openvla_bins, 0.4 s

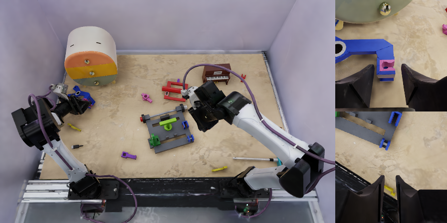R 133 54 868, -28 17 94, 75 -57 33, 19. L -400 -48 1079, 52 -59 61, 83 19 -53, 45. Camera 966, 0 -49 -87

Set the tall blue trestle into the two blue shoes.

128 128 128 128 128 128 50 128 128 128 128 128 128 130
